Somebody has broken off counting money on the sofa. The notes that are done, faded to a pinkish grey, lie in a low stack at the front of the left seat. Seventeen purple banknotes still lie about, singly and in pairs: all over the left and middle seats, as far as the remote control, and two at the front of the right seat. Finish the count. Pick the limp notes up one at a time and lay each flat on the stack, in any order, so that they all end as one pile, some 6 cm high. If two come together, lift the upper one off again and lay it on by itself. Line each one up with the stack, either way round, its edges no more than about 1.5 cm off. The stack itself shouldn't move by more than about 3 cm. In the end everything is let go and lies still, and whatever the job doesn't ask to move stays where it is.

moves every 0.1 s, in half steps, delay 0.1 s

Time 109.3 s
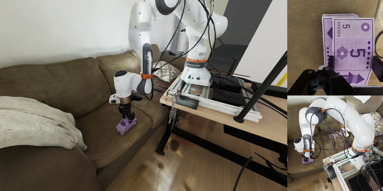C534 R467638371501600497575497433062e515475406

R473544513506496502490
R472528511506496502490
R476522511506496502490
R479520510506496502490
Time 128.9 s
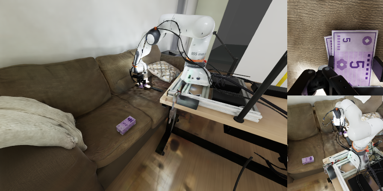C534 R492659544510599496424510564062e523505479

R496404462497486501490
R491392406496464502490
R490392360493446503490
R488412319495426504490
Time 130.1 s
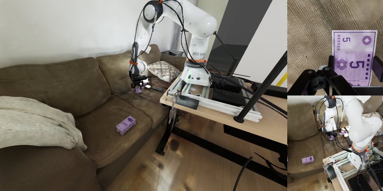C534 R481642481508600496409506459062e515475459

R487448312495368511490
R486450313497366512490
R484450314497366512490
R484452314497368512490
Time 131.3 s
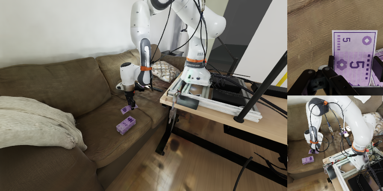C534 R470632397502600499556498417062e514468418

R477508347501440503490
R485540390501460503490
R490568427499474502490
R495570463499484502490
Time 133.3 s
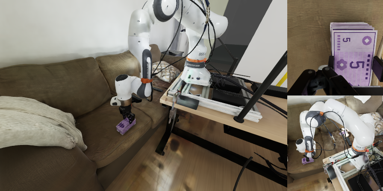C534 R467642376500600499575499434062e513480406

R501496503
R501496503
R500496500
R500496500
R500496500500500500526
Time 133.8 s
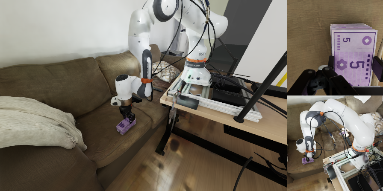C534 R467642376500600499575500434062e513479406

R500496500500500500526
R502480501500500500526
R502466504500500500519
R508452536501510498511
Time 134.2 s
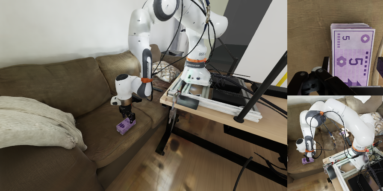C534 R467640376500600499575500434085e514477407

R514444568499520497500
R522456618499540497500
R530470654498556496500
R536490675498572496500
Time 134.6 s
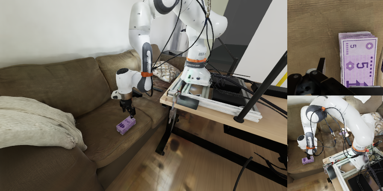C534 R468634390500600500566500425088e514471413

R540502680496582495500
R539510677498592496500
R536512670498598496500
R533512668498604496500
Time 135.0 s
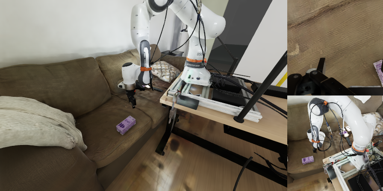C534 R473635419502600500530499405088e513469427

R531512667498610496500
R528512668498614496500
R528514668499616494500
R525516665500618496500
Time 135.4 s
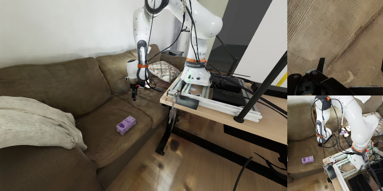C534 R478636447504600499476500403088e513469443

R524520663499620494500
R524524663500622493500
R521530663500622493500
R520534665499620490500
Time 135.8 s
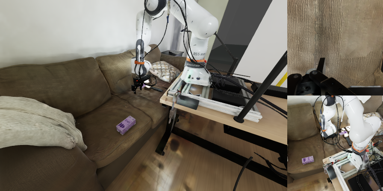C534 R484636475504600499425502433088e516469457

R518538666499616490500
R516542664498612492500
R513544665498610492500
R512546667498604492500
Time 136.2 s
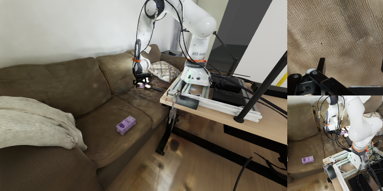C534 R489638502507600499402506484088e519473467

R511546668500600493500
R509552667499590494500
R509556665499584494500
R508574647498570496500
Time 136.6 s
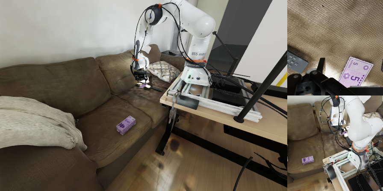C534 R494639529509600499405509529088e522480475

R505590634497560498500
R501608588496540500500
R495620552496524500500
R489610517494512501500
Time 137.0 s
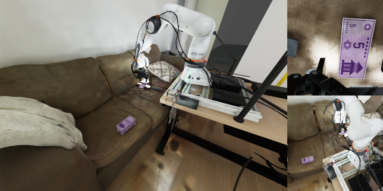C534 R498647547510599498414510550088e524492482

R485596498494508501500
R482568491493506500500
R482546491493506503500
R484532492492506502500
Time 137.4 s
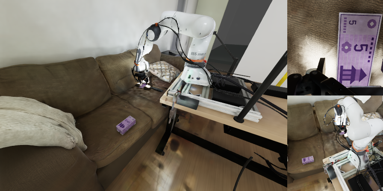C534 R498656548510599498414510551088e525502483

R487524491492506502500
R489522491492506502500
R493524488493506500500
R493522493494506501500
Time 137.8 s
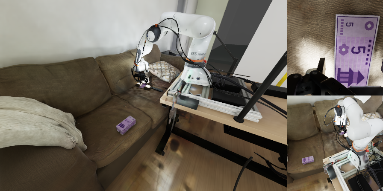C534 R497657547510599497415511551088e525504483

R492516495
R491510499
R493502500
R494498501
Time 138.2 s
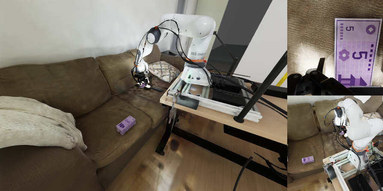C534 R497660547510599495416511553088e526506483

R498496499
R499496497
R502496497
R502496497
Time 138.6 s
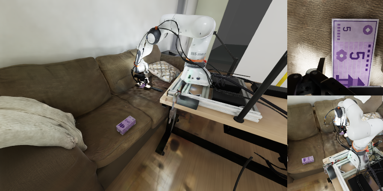C534 R496660547510599495416511553088e526507484

R502496497
R502496497
R502496497
R503496499
R503496499
R504496498500500500483
R502496497500500500483
R501496498500500500460
R500494500500500500460
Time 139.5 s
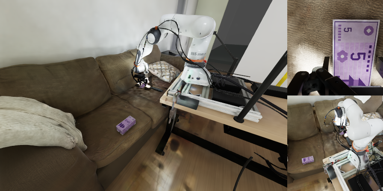C534 R496660546510599495416511553067e526507484

R500496500500500500460
R501498498500500500460
R501484498500500500460
R498466499500498500460
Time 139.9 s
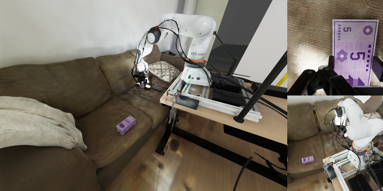C534 R496659546510599495416511553062e526505483

R494434480500492500490
R491406459499484502490
R484402407499464502490
R478406363498446503490
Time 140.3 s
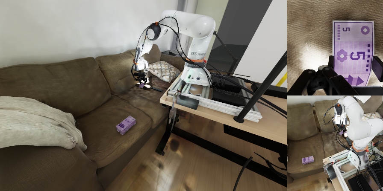C534 R494650543509599494413511549062e524496481

R478428327500428504490
R481448310500418504490
R487460309498408506490
R488466314498402506490
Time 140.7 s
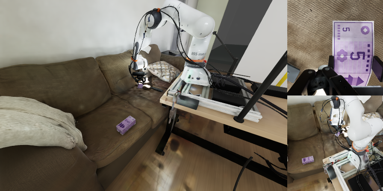C534 R488643515508599493401509514062e521481473

R487466323500394507490
R483466330499390509490
R480466331501386510490
R476468333501384510490
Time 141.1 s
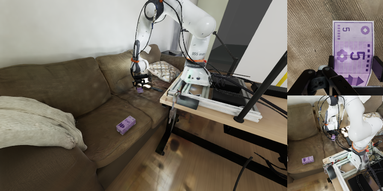C534 R484639486507600494408504462062e518473464

R473470334501380510490
R471472334501378510490
R466474334501378510490
R464474334500380512490
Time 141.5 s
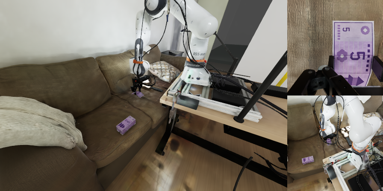C534 R481636457506600495446499416062e515468451

R462476333501382510490
R461476335502384511490
R458478335502386511490
R456478334502390511490
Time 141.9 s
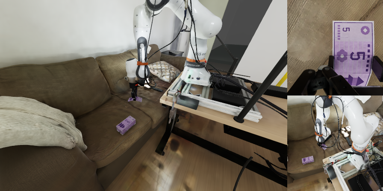C534 R476632429505600496502496400062e514465436

R454480335502396511490
R447482333504402509490
R446486332503410507490
R443490333504418505490
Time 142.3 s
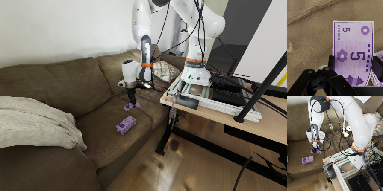C534 R473629400502600497550496414062e515464421

R444510346505434503490
R446530358507448504490
R454564402505466503490
R462594437505480503490
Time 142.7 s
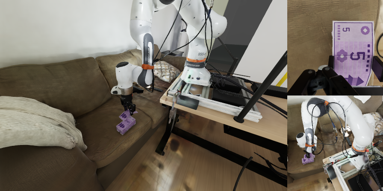C534 R468627377501600498572497431062e516467411

R467600474503488502490
R469592497503492502490
R467568507505494503490
R467544507504496505490
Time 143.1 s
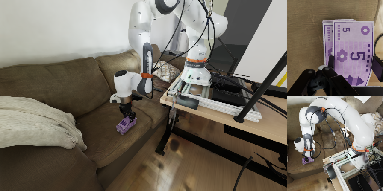C534 R468637373503600498574497433062e514474407

R469528504504496505490
R472520503504496505490
R475518503504496505490
R478520505502496504490
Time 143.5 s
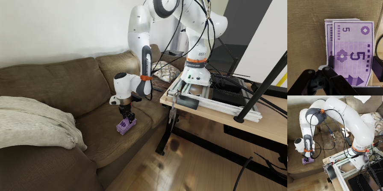C534 R467638373502600498575497433062e514477407

R482520503502496504490
R489516502
R493510500
R497504498
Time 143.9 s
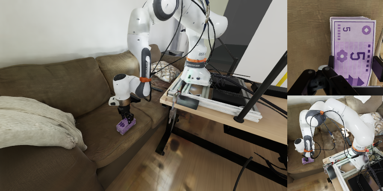C534 R465641374501600500576499435062e513479406

hold
R500496500
R502496501
R502496501
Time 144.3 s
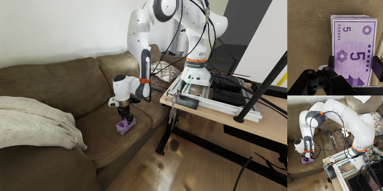C534 R464641374500600500576499435062e513480406

R502496501
R502496501
R502496501
R502496501
R502496501
R502496501500500500526
R502496501500500500526
R503478502500500500526
R504462505500500500519
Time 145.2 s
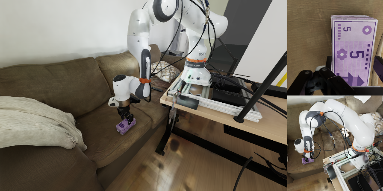C534 R464641373500600500576500435077e514479406

R519442533500504500511
R536428563500510500500
R561434608499518497500
R582442643499526497500
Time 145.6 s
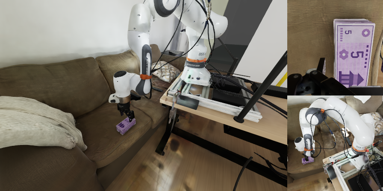C534 R466634380500600500574500433088e515473409

R595456663498534499500
R604464668498538499500
R606468665498542499500
R604470661498544499500
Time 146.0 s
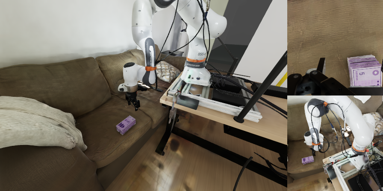C534 R479631406500600500563500422088e515464419

R600470659498548499500
R596472658498550499500
R594472657497552501500
R591472658499554502500
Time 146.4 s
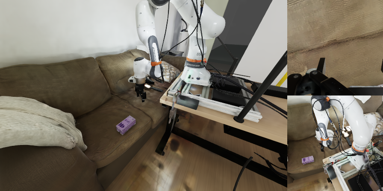C534 R493628431501600500544500410088e516460431

R590474657499556502500
R587476658499556502500
R585476656499558502500
R585476656499558502500
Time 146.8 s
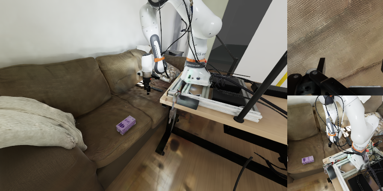C534 R507626456501600500518500402088e519459449

R588474656499558502500
R592472654498558503500
R594468650498558503500
R598466648498558503500
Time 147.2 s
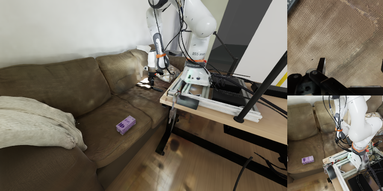C534 R522624481501600500489500401088e529457469

R602464646499558502500
R607462644497556501500
R611462642497556498500
R609462645497556498500
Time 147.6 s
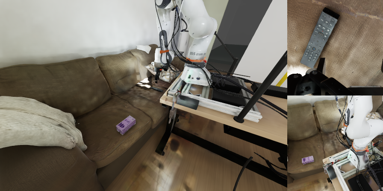C534 R539620503499600500462500407088e548453485

R605462648498554499500
R604464649498552499500
R607464649498550499500
R607466649497546498500
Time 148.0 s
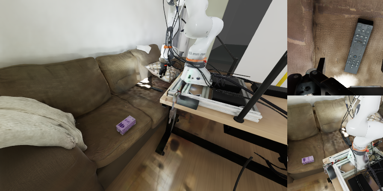C534 R556615525499600501438500422088e570448494

R618462639497544498500
R626462633496542500500
R640458608496540500500
R648454588496536500500
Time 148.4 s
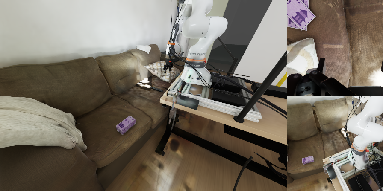C534 R576609545500600501422501437088e590446495

R647454560497532501500
R638454541496528502500
R617464525496522502500
R598472518494516501500
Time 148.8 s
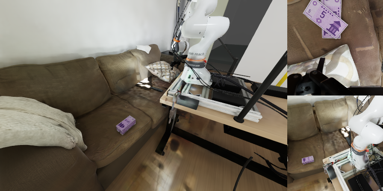C534 R600604553500600502413501450088e602444492

R561490513494510501500
R530506509494506501500
R505508508495502504500
R496510507495500504500
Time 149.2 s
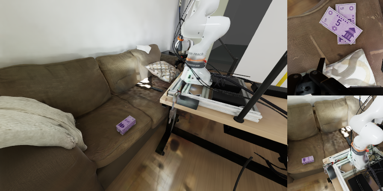C534 R609602553501600502411501454088e607443490

R495510508495500504500
R496508507
R497508508
R497508508
